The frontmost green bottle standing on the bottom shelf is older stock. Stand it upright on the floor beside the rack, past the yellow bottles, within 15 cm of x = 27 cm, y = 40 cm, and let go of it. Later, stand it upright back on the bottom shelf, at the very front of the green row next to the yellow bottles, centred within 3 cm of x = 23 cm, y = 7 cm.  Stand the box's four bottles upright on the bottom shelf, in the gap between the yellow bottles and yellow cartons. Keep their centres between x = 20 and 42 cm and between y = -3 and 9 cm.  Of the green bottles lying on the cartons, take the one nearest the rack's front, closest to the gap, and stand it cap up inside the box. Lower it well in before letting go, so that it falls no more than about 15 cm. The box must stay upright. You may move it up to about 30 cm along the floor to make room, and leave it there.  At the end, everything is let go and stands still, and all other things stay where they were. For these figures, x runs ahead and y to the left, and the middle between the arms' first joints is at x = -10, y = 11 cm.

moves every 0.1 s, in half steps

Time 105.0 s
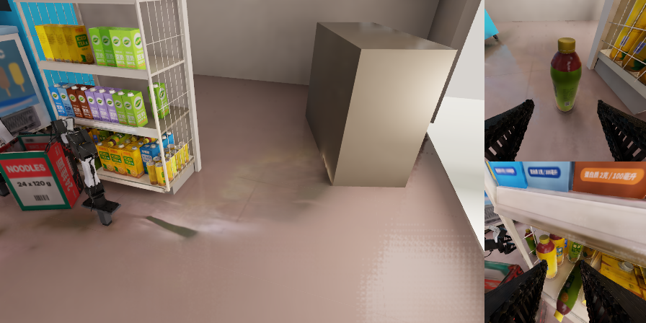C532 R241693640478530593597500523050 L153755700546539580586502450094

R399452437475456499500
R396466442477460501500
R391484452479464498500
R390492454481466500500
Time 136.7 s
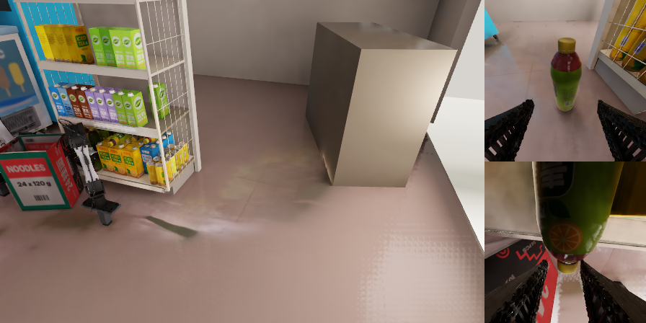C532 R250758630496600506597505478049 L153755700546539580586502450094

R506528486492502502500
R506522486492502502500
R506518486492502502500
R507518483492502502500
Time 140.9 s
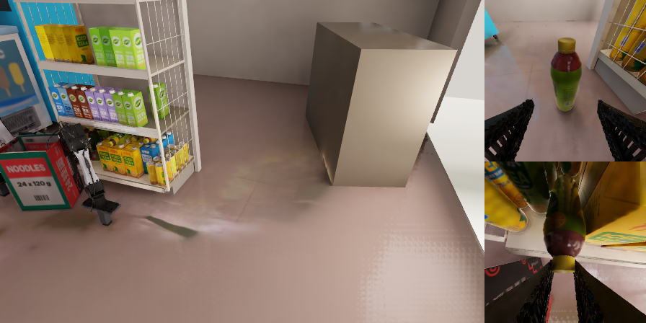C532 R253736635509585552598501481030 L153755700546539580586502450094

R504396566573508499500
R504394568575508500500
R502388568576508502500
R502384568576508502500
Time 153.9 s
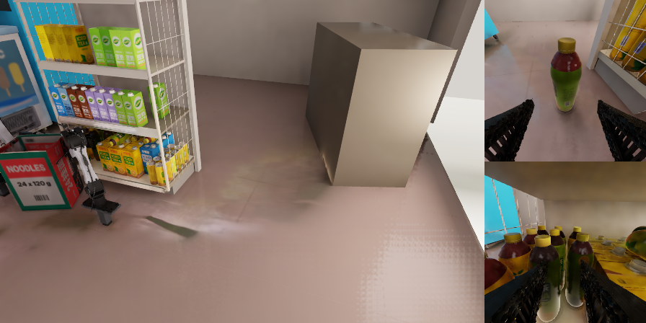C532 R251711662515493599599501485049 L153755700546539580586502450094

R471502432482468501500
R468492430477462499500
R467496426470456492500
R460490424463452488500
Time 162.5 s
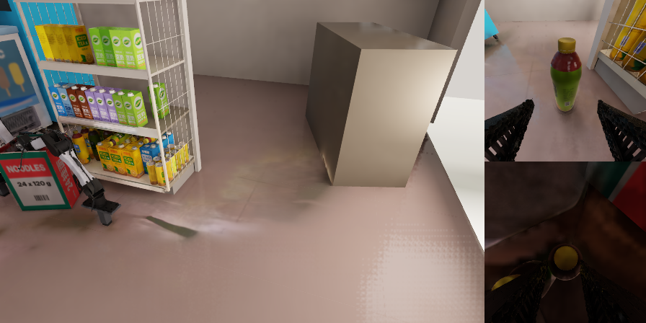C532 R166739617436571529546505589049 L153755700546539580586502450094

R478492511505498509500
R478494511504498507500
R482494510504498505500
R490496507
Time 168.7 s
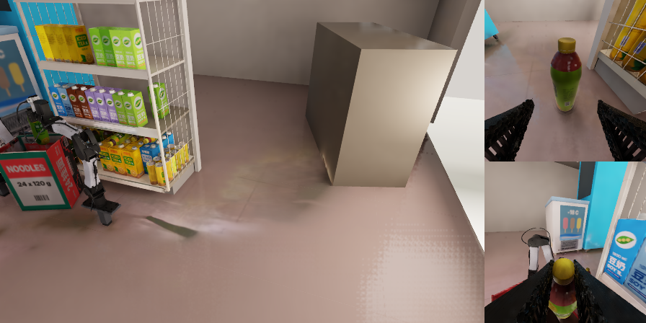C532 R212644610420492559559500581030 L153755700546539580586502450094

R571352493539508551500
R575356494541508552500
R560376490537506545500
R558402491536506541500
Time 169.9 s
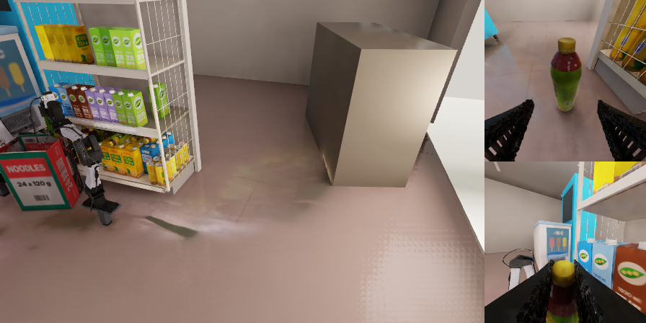C532 R231634615433466566570500572030 L153755700546539580586502450094

R523442480527494525500
R516446478524494522500
R508450479522492518500
R504450478522492518500
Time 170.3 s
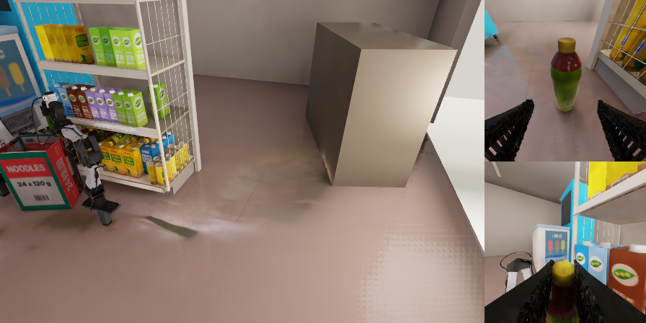C532 R234632615434463566571500571030 L153755700546539580586502450094

R502452479520492517500
R502454480520492517500
R502458480519492515500
R503460482517494516500
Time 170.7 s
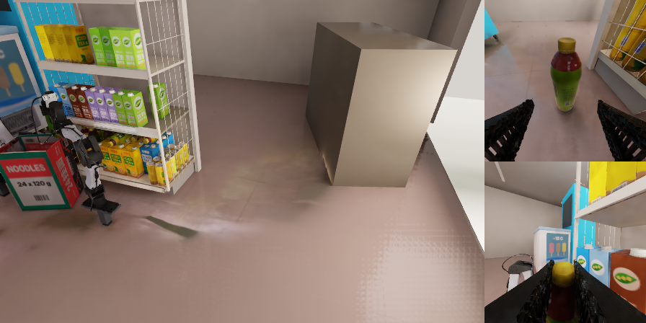C532 R234630614434459563569500572030 L153755700546539580586502450094

R502466487514496512500
R503472491512498511500
R501482496509498508500
R500488500504500505500
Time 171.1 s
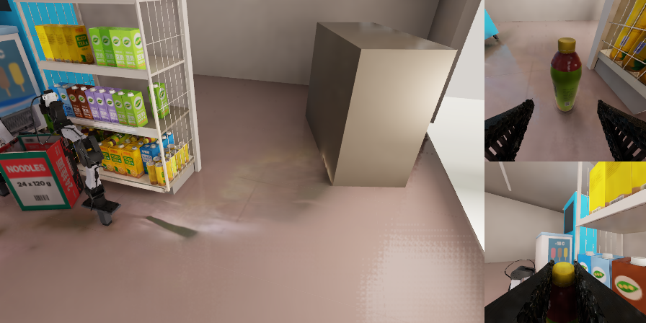C532 R234627612435454560568499573030 L153755700546539580586502450094

R499494502
R499498504
R499498504
R499498504
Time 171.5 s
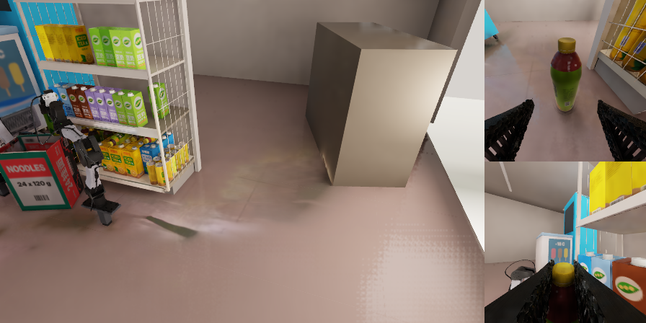C532 R234627612434454560568499574030 L153755700546539580586502450094

R499496504
R502494501
R506490498
R507488496504502505500
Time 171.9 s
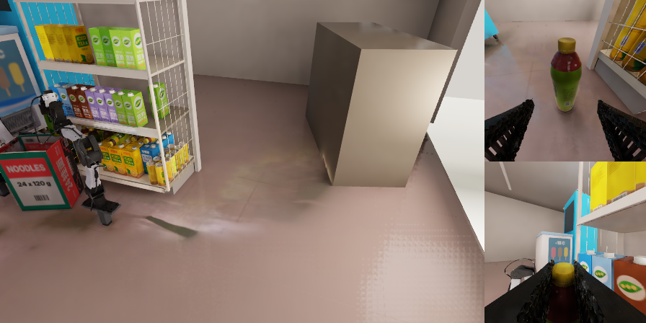C532 R233628613434455560568499574030 L153755700546539580586502450094

R507488496504500505500
R532498509501512502500
R560508524498526501500
R557508522498524501500
R562528525497530497500
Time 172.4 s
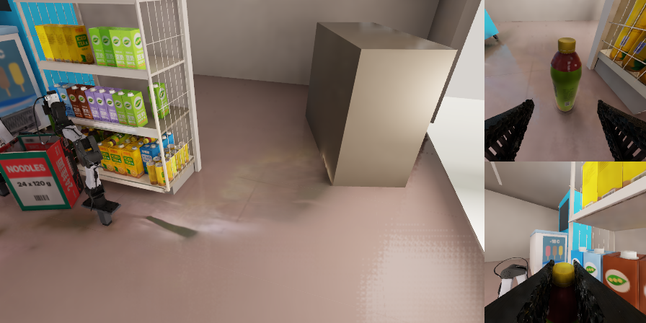C532 R237630617439456566574500568030 L153755700546539580586502450094

R559540522494532494500
R556548518494532494500
R542558521494530494500
R530566522494528494500
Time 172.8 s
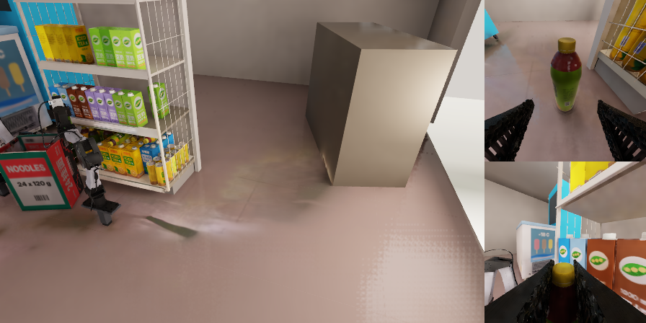C532 R242641622447464576582499557030 L153755700546539580586502450094

R520570519494528495500
R518548511498522499500
R513544509501520502500
R507548508501518502500
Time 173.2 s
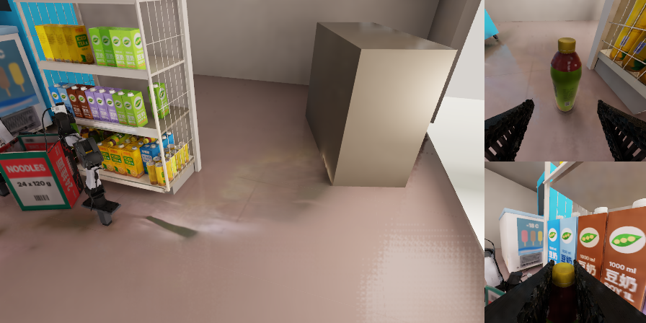C532 R244652626456469584589499546030 L153755700546539580586502450094

R497566511498518501500
R491562513497514497500
R490572514494516495500
R493572512494516495500
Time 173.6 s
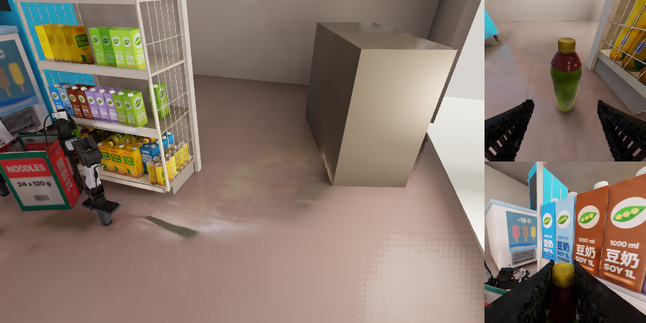C532 R243663628463472589592499538030 L153755700546539580586502450094

R493580511494518495500
R494566508494514495500
R495572510493514496500
R497574511493516496500
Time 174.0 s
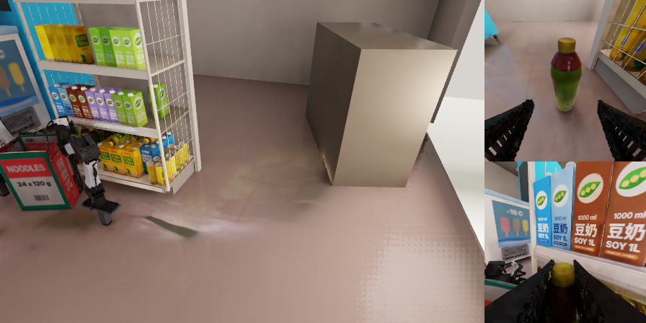C532 R243674631471476593595499530030 L153755700546539580586502450094

R496584514493518496500
R493578512494514494500
R498578521491516492500
R505574530492520494500
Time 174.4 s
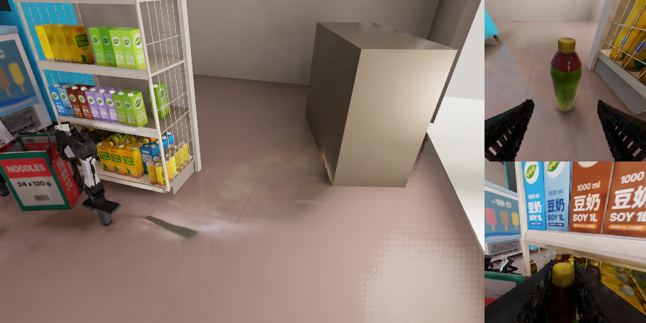C532 R243686634479480596598499521030 L153755700546539580586502450094

R509578537492524494500
R508568531492518494500
R512560545493520492500
R521548561496524495500
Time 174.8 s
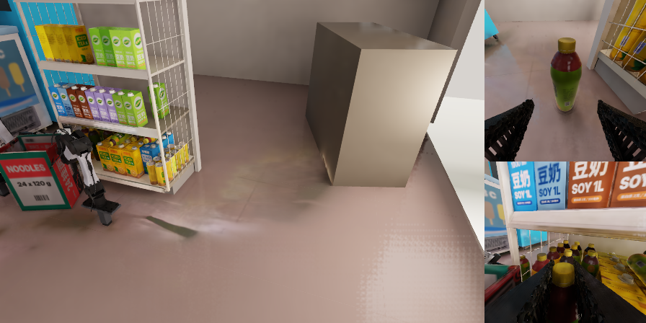C532 R243696640489483598599499511030 L153755700546539580586502450094

R524548576496528495500
R514534565496524495500
R510526560501520496500
R510526560505520496500
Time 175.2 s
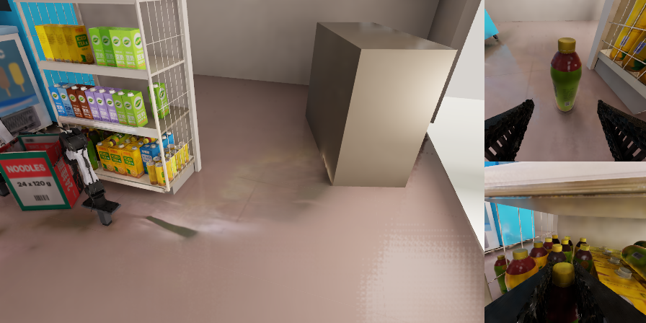C532 R247703650503484599600498497030 L153755700546539580586502450094

R509532562505518496500
R519538567502520493500
R527534567500520492500
R530528564496520489500
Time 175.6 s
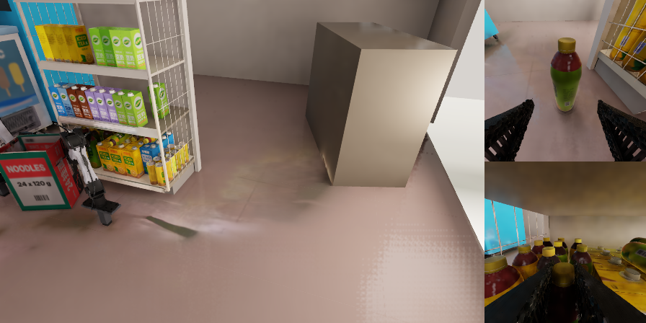C532 R250705660514479597599502486030 L153755700546539580586502450094

R532528563492518488500
R532524557490516488500
R529522554488512487500
R517520543488508487500
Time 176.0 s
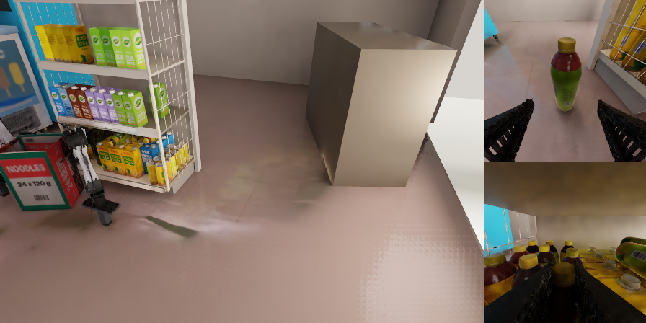C532 R258705667525477594597504475030 L153755700546539580586502450094

R510518539486504488500
R500518535485502486500
R496520535483498486500
R496522535483498486500
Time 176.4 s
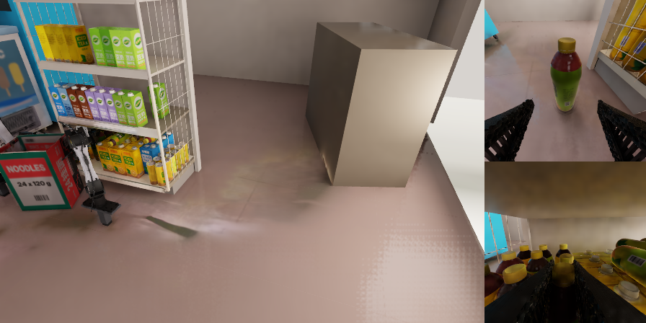C532 R261703669529476593596506471030 L153755700546539580586502450094

R495526533481498485500
R494532529481496487500
R494538527482496489500
R493542523483496491500
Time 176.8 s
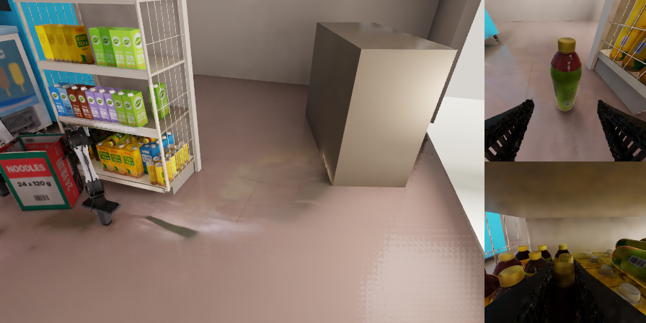C532 R262703670530477593595506471030 L153755700546539580586502450094

R490546522484496490500
R490546522484496490500
R490544522484496488500
R491534519486496490500
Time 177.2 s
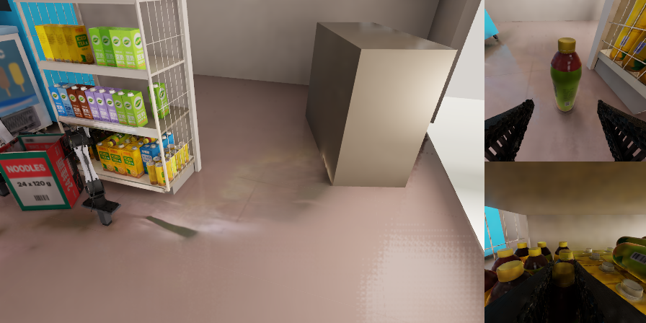C532 R262705671530478593595505471030 L153755700546539580586502450094

R493528517487496491500
R493526517487496491500
R493526517487496491500
R493526517487496491500
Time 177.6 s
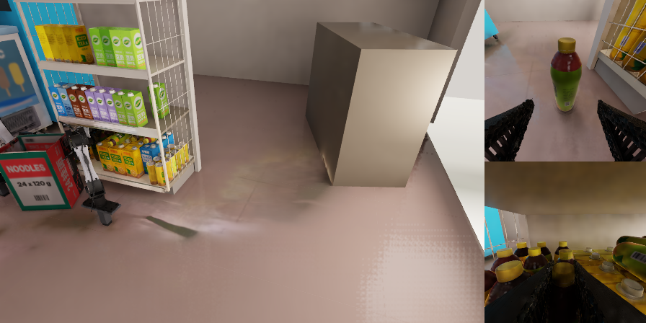C532 R262705671530478593595505471030 L153755700546539580586502450094

R490526516488496489500
R490524514488496489500
R489524512489496491500
R490524509489496491500
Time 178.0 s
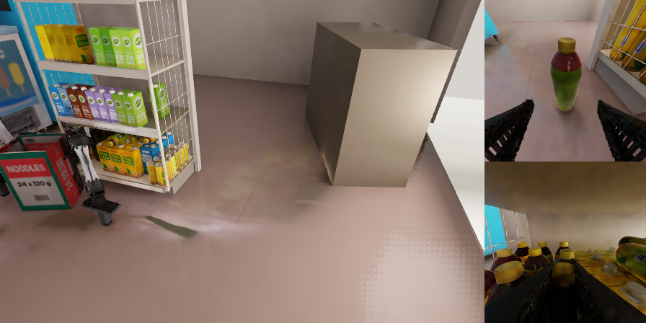C532 R261705672528479594596504472030 L153755700546539580586502450094

R494524506489498493500
R497524503491500492500
R499524502492500494500
R498524501492500494500
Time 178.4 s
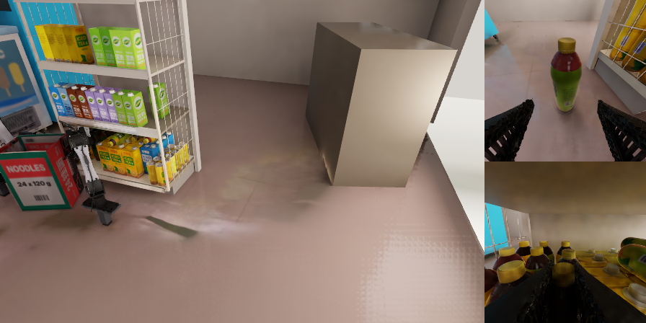C532 R261705673527479594596503473030 L153755700546539580586502450094

R500522500492502494500
R500522500492502494500
R500522500492502494500
R500522500493502496500
R500522500493502496500
R500522500493502496500
R500522500493502496500
R500520500493502496500
R500520500493502496500
R500520500493502496500
R498516494494502495500
R498508486494504495500
R496504480497504497500
R499500475497506497500
R498498473497506497500
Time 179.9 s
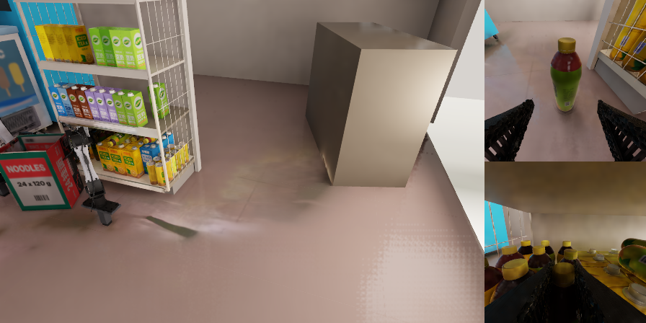C532 R259705672526479594596501474030 L153755700546539580586502450094

R502498474498506499500
R506500477498506499520
R506502479498506499520
R507496481500506500513
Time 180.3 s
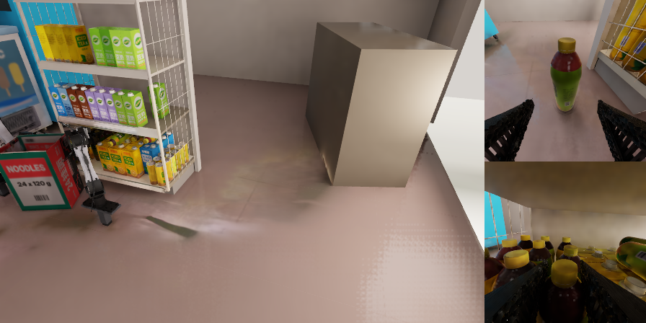C532 R259708671527482595596497473048 L153755700546539580586502450094

R506484486505504503500
R498482467506502505500
R491484450504502507500
R481482431500494508500
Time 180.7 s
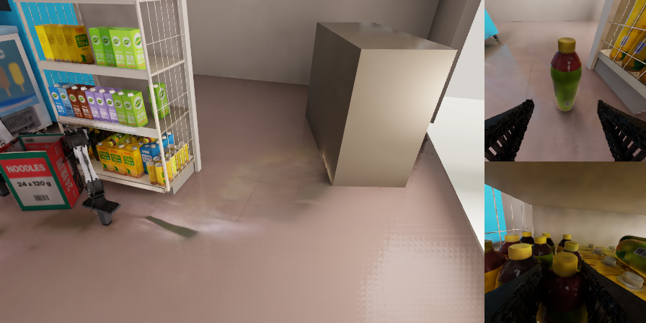C532 R258710668526483595596496473049 L153755700546539580586502450094

R475474420499490511500
R467468412495482512500
R463462415495476512500
R461448416496470516500
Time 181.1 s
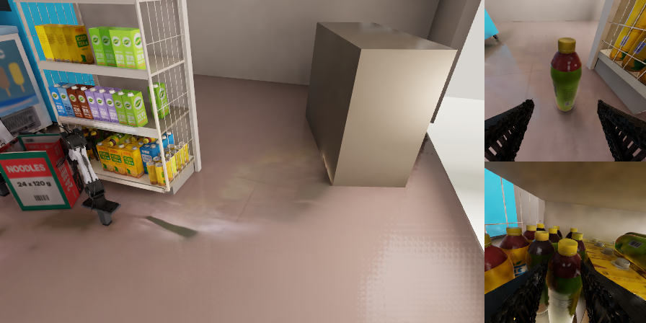C532 R251712656516491598598492484050 L153755700546539580586502450094

R461434416498466520500
R469434434501472518500
R467432441497466518500
R468436443492460515500
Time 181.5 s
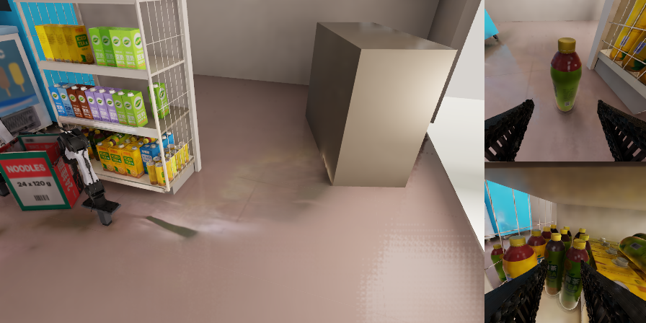C532 R246707647502497600600494498050 L153755700546539580586502450094

R470428444488452514500
R471416448488448514500
R471420453485448511500
R468424456481448508500
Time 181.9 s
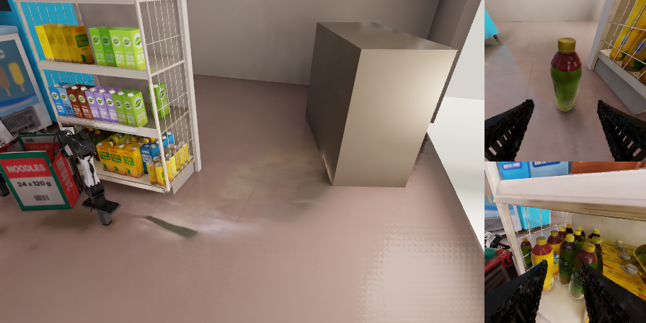C532 R243701640479508597598496522050 L153755700546539580586502450094

R461418455481448506500
R461406454483448507500
R453410450483448507500
R444416448485450507500
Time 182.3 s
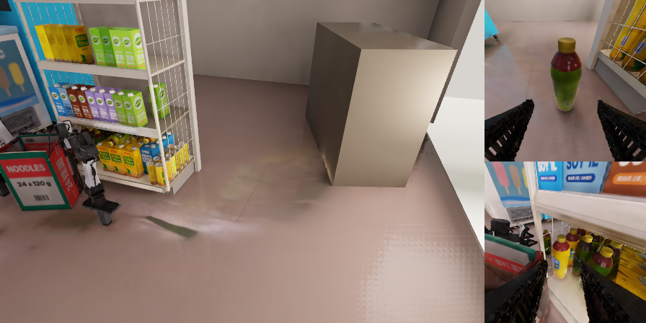C532 R236695635457523587589497545050 L153755700546539580586502450094

R434426447487450504500
R425430448487452504500
R416436451489452504500
R405450450490452501500
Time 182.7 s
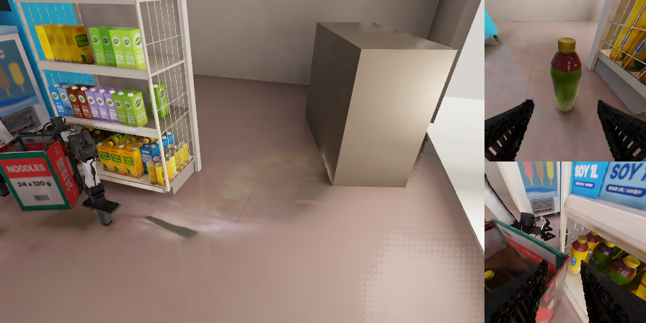C532 R226691630441535573578501563050 L153755700546539580586502450094

R424458456495462504500
R424460456497462503500
R422454457499462502500
R426444462504466507500
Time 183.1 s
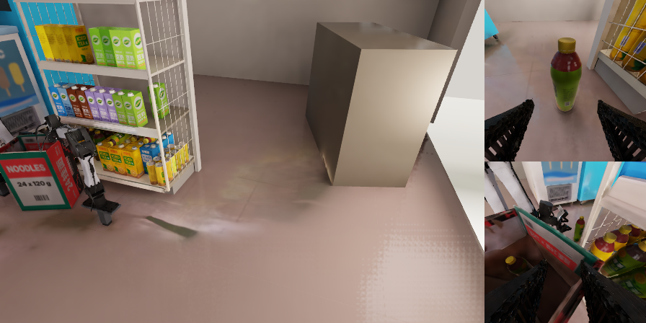C532 R215695625432546558566504575050 L153755700546539580586502450094

R421450460504462505500
R420460458503460503500
R426454464506466506500
R426464462506462505500
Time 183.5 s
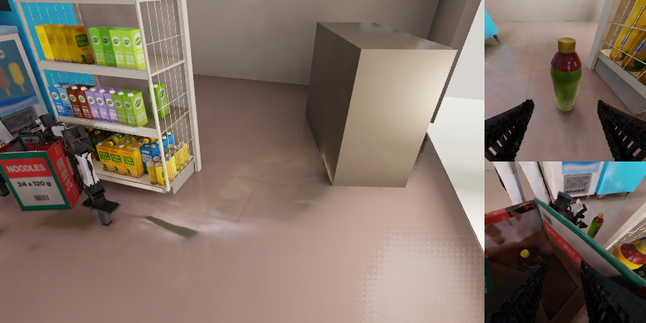C532 R205698620427553543554505584050 L153755700546539580586502450094

R424470458506460505500
R433470466506464506500
R432482462506462505500
R430484463506460506500
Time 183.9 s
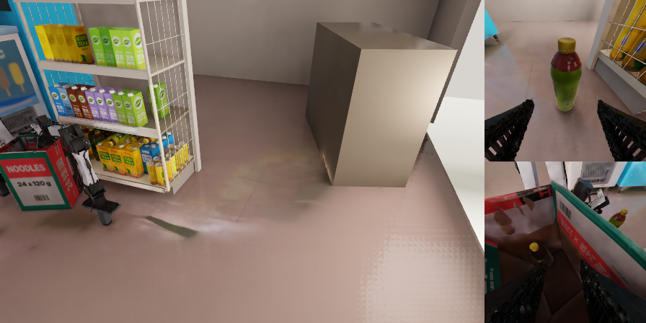C532 R197705616425560529541507591050 L153755700546539580586502450094

R431478467509462508500
R429486465509460508500
R430492463509460508500
R431490465509460510500
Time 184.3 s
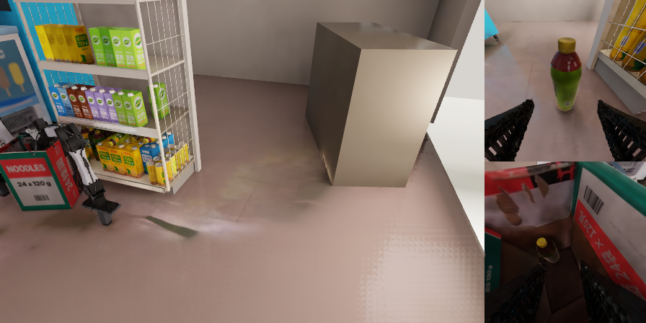C532 R189713612426565514526509596050 L153755700546539580586502450094

R428496464511460509500
R429498465511458509500
R429494465512460511500
R444476473510468514500
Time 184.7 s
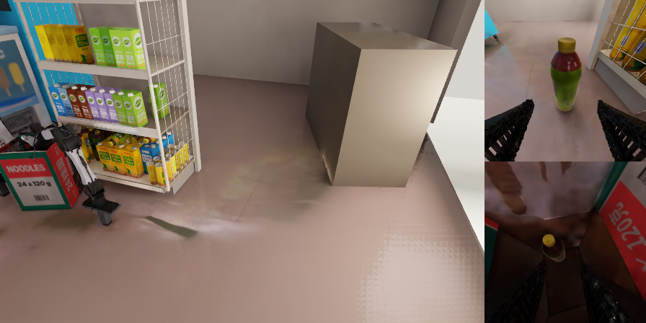C532 R182723608428569501510509599050 L153755700546539580586502450094

R451472477511472515500
R454466481511474515500
R450468482512476517500
R452472481511478515500
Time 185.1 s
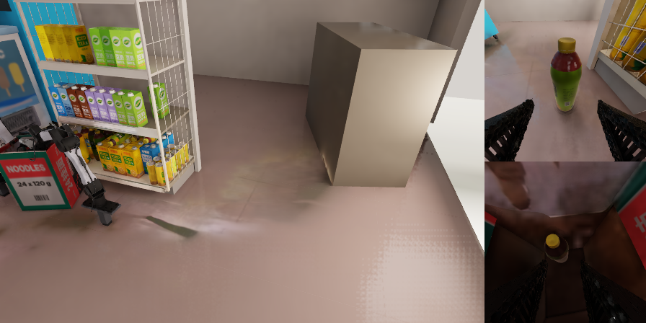C532 R179727606429570495502509600050 L153755700546539580586502450094

R457470482509480516500
R460464485509482516500
R460458487510484518500
R460458487510484518500
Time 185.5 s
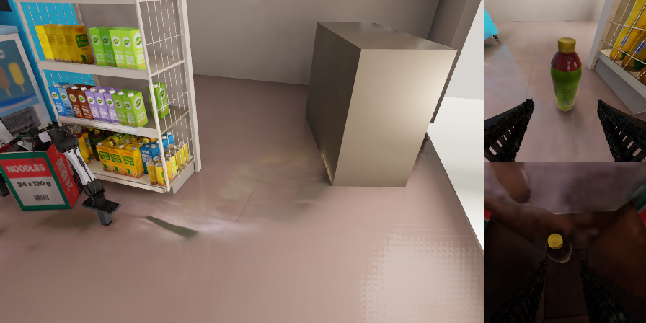C532 R177730605430571491497510599050 L153755700546539580586502450094

R460462487509484516500
R462462486509484516500
R465458490509486516500
R470454490508488519500
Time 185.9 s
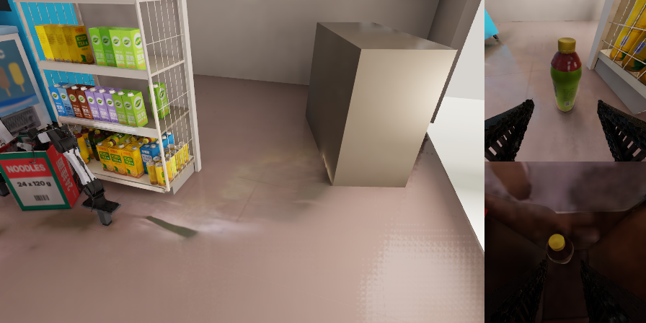C532 R176732604431572489494510599050 L153755700546539580586502450094

R470450490508490519500
R470450492508492519500
R471450494508492519500
R470450492508492519500
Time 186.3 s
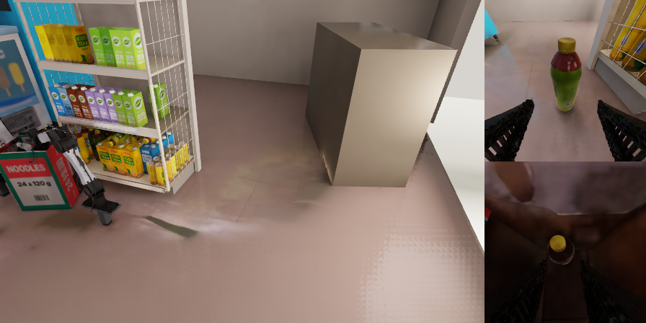C532 R175731604431571488492510599050 L153755700546539580586502450094

R474454496510492518500
R479462498509496514500
R486470502506498513500
R491474505505500509500
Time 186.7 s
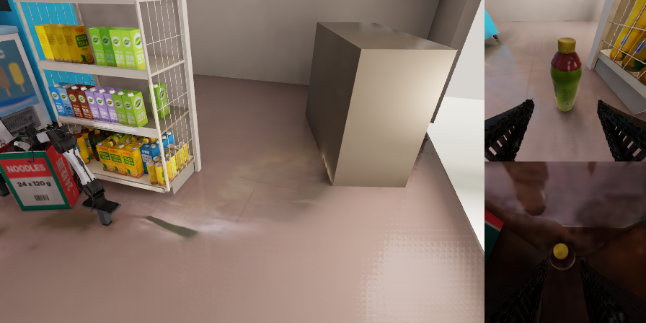C532 R172728603428568487489507599050 L153755700546539580586502450094

R495480506504500507500
R499484504
R501486502
R502488501
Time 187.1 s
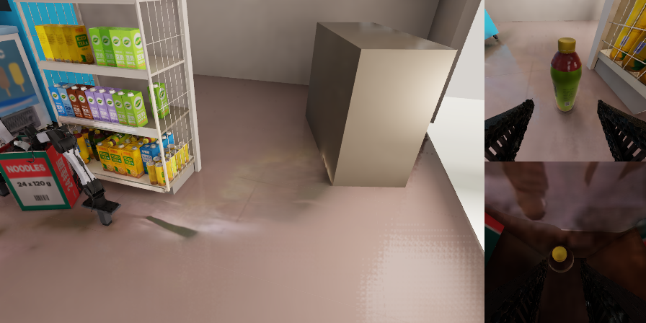C532 R171727603427567488489506599050 L153755700546539580586502450094

R502490501
R502490501
R502490501
R502490501
R502490501
R502492501
R502496501
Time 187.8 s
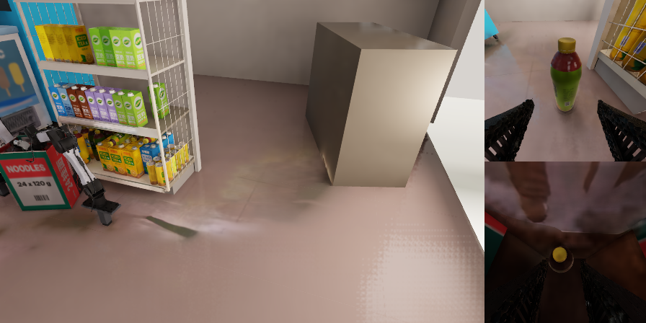C532 R172726603426566488489505599050 L153755700546539580586502450094

hold
R502504501
R502504501
R502504501
R496522493500500492500
R489540485500500487500
R489540485500500487500
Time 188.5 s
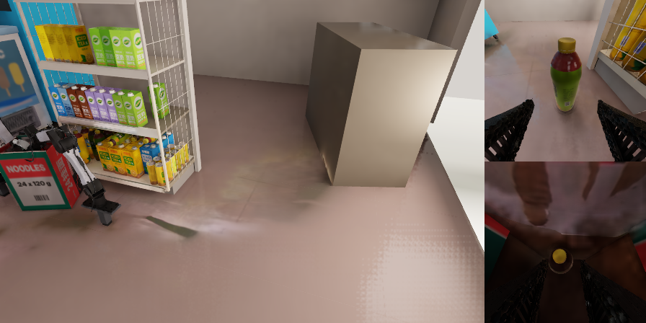C532 R171724602425565488488504599050 L153755700546539580586502450094

R485560484500500485500
R483574491497500484500
R482582495497502484500
R481588500497502484500
